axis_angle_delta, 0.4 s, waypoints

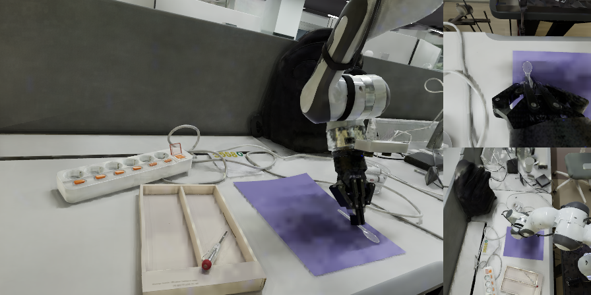R 390 -260 18, -56 4 -83, 5 100 1, 11. Camera 78 330 350, 80 -48 -36, -45 -88 18

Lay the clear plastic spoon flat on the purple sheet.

position: -0.1 -0.4 0.1; rotation: -0.61 0.42 0.67 1.5; gripper: 0.0
